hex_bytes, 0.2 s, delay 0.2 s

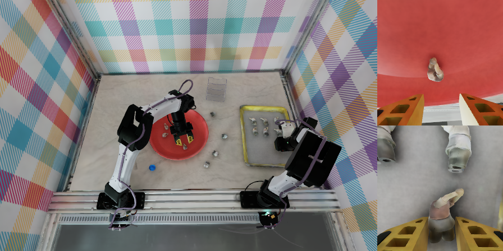R 430 926 423, -3 95 32, 100 1 8, 23. L -37 893 429, 18 88 -44, 96 -7 26, 33. Camera 946, -2 86 50, 100 2 0

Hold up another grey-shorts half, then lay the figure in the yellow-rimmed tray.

7E47FB806800800800FFF8057FD80E7F67FF7E9A65
